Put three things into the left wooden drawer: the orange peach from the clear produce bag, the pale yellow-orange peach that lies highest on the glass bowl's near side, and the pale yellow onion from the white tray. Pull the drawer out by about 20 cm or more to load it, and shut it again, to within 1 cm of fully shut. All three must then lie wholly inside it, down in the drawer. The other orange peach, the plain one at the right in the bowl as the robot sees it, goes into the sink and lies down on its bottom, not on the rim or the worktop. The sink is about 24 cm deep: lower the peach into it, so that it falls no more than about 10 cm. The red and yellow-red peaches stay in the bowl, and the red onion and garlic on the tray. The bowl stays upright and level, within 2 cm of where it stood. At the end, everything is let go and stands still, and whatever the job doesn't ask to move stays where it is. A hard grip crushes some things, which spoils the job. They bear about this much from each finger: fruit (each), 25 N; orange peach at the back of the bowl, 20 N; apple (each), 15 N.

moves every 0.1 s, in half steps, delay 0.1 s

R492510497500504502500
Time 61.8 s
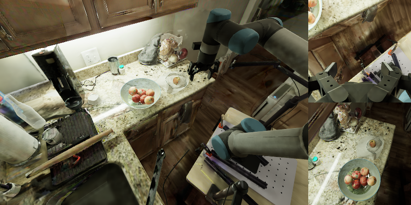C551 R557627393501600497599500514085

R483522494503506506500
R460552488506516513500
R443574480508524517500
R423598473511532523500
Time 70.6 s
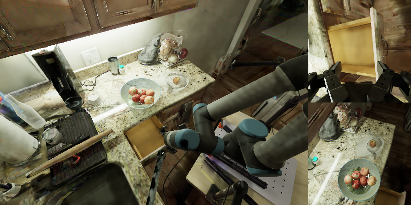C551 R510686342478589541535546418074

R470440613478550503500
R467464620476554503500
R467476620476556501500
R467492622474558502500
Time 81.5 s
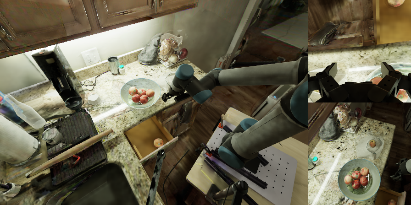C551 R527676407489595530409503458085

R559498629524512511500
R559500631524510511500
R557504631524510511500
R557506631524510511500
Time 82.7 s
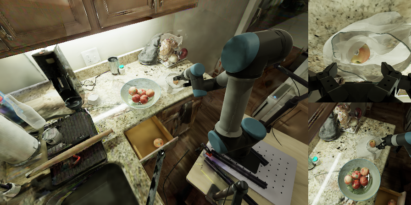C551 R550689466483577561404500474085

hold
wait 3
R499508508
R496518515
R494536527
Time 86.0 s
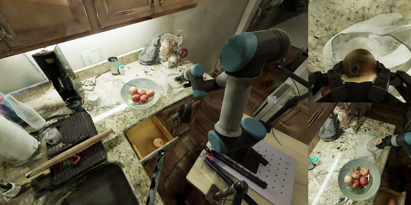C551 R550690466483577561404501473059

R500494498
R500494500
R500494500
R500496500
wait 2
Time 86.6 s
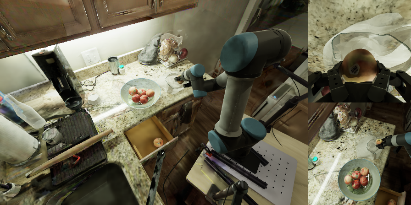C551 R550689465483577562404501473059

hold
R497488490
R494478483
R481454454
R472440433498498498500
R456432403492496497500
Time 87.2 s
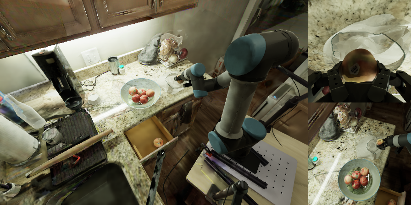C551 R548684460483577562404501473059

R448436392487494494500
R436452380481492493500
R430466379479490491500
R424484379474488490500
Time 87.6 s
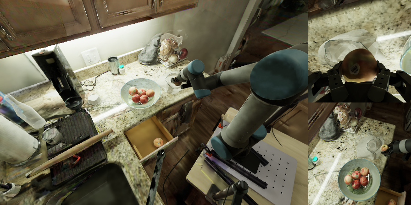C551 R538673440484583554405502469059

R423492382474486488500
R423498384472486486500
R423500384472486486500
R423504384470486486500
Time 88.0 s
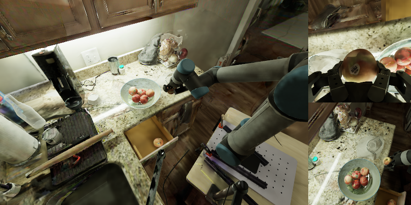C551 R524672418487592537408503461059

R421508382470486488500
R423524386470488488500
R425538387472488488500
R431566397474488488500
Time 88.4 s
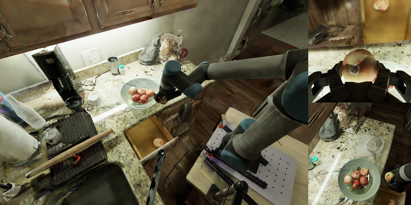C551 R510674397492598518412502453059

R436584402476488487500
R448610421480490491500
R458624435485492492500
R472640458489496495500
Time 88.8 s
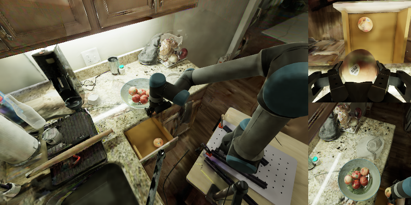C551 R499690381498600504415501447059

R482646470491498495500
R494652485
R499654492
R502648498
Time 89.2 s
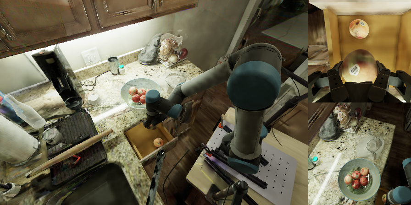C551 R496716376500600500416500445059

R502644498
R504618497
R503596495
R504562497
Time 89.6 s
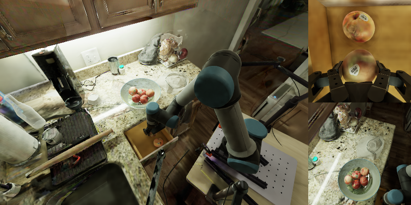C551 R496739376500600500416500445059

R502548498
R502526498
R500516498
R500508500500500500519
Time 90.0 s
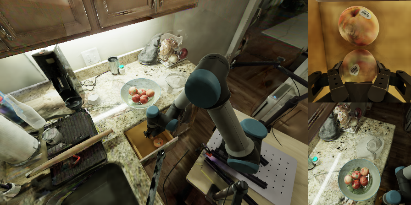C551 R496746376500600500416500445059

R500508500500500500519
R502508498500500500517
R504506497500500498505
R502504498
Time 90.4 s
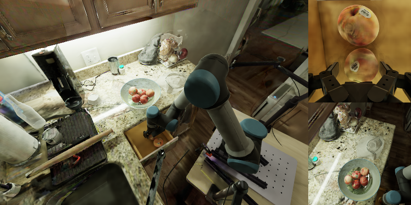C551 R496747376500600500416500445078

hold
hold
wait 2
R500486500
R500472500
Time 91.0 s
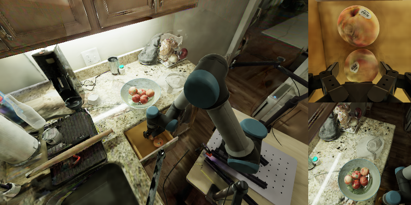C551 R496747376500600500416500445078

R500432500
R500402500
R500368502
R498356502
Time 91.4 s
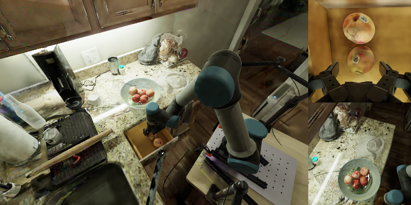C551 R497735375501600500416501445078

R499346504500498502507
R499346508500498502507
R505348523502494502506
R509352535502492500500
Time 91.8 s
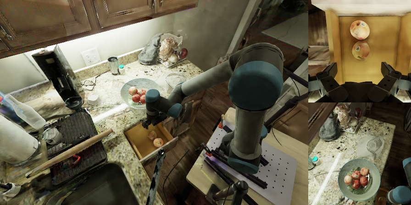C551 R497708376501600500417500444084

R519364560504486499500
R525374577504482499500
R533398602506474501500
R536416614506472501500
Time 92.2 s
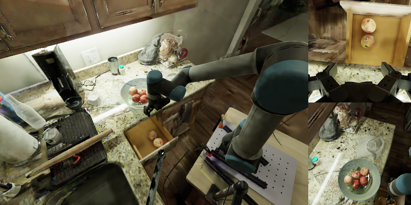C551 R500685387501600502423502437084

R542444625506468499500
R543458631506466499500
R545476633506464499500
R545488633506464499500
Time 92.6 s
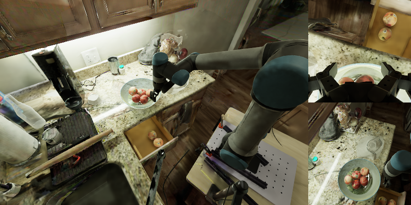C551 R507675409501600505437505422084

R545496635506464499500
R544496635508464499500
R545496635508464499500
R545498635508464497500
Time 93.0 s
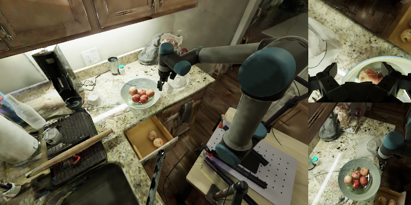C551 R515675434500600509457508410084

R545498635506462497500
R544498635506462497500
R545498635506464499500
R545500635506464499500
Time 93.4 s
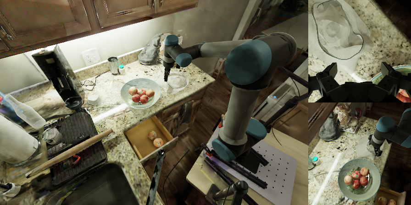C551 R523674458499599513480512403084

R545498635506464499500
R545498633508464499500
R545498635508464499500
R545500633506464499500
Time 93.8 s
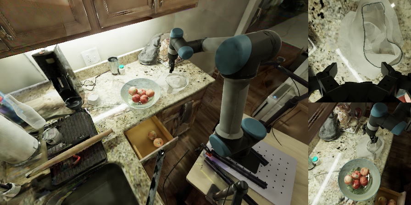C551 R531674482496599516502516401084

R545500635506464497500
R545500633506466497500
R544504637506468497500
R540508638504470499500
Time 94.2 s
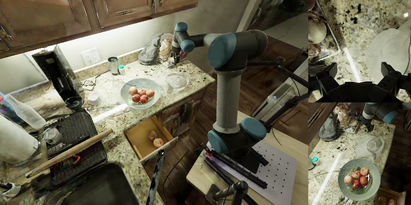C551 R539674507494598519525520405084

R534516641504476499500
R530522641502482500500
R525530630502488500500
R519530619500492500500
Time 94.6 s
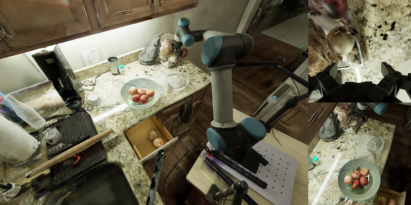C551 R545677532491598520538522410084

R512524581
R508518555
R505510523
R504506512
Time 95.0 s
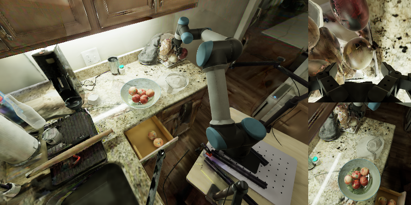C551 R546681547491597520540522411084

hold
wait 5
R501512504
R499526508
R498548512
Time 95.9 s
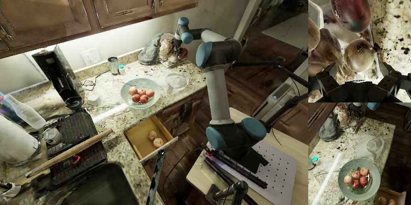C551 R547683548491598520540522411084

R496560517
R496556515
R496546513
R495538509
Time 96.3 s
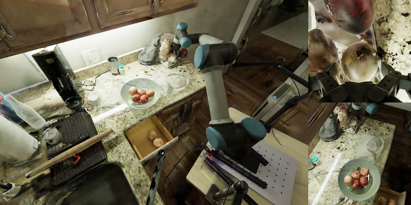C551 R546693550491598520540522411084

R495538509
R495534507
R495530507
R495516505
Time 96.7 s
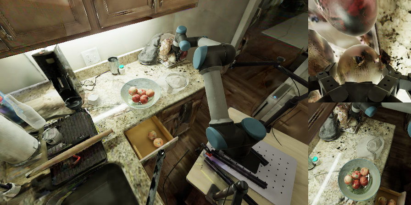C551 R546699552491598520540522411084

R496506503
R496496501502500500478
R496496499502500500478
R496496499502500500480
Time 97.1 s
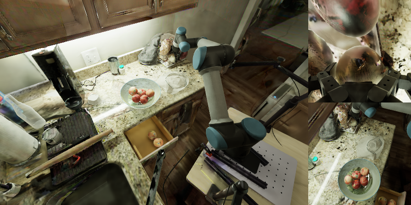C551 R546701552491598520540522411080

R496496499500500500486
R496496499500500500486
R496496499500500500486
R498496498
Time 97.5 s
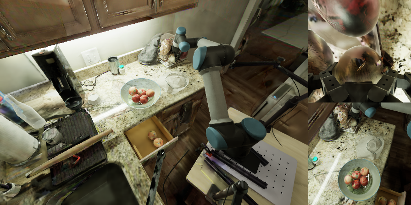C551 R546701552491598520540522411077

R498496498
R498496498
R498496498
R498496500
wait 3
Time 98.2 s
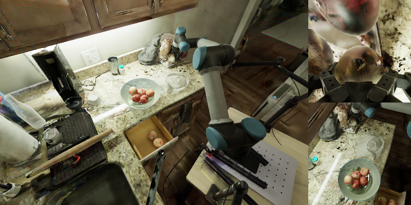C551 R545701552491598520540522411077

hold
R502486498
R503472493
R507442489
R508420485
R508426487
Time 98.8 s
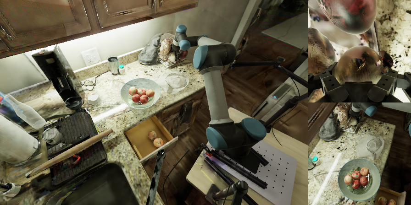C551 R546695550491598520540522411077

R507446491
R506474497
R506486499
R505492503
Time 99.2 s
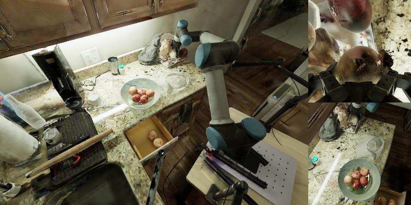C551 R546687548491598520540522411077

R505492503
R505492503
R504496501
R502496502
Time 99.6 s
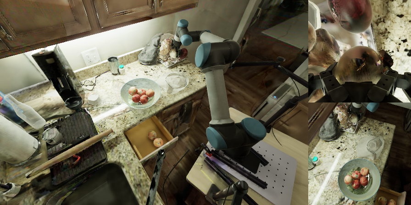C551 R547686549491598520540522411077

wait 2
R501490490
R501482478
R500462445
R499448419
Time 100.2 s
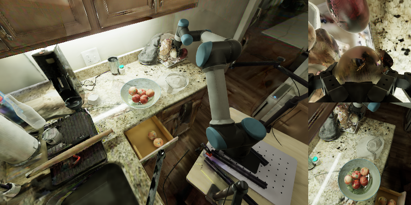C551 R547684546491598520540522411077

R492436388
R486434377
R477444364500498500490
R470454363
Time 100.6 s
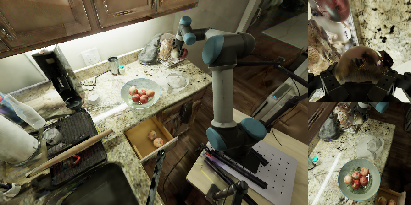C551 R546673526491598520540522411077

R458470361500496500490
R452478361
R444490363500496500490
R442498363
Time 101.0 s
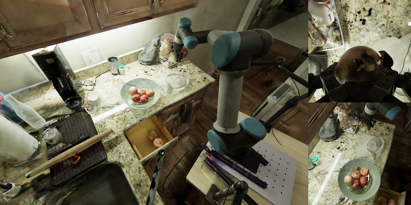C551 R539667501490597520542522412077

R438502363500496500490
R438500363
R438500363500496500490
R440502363500496498490
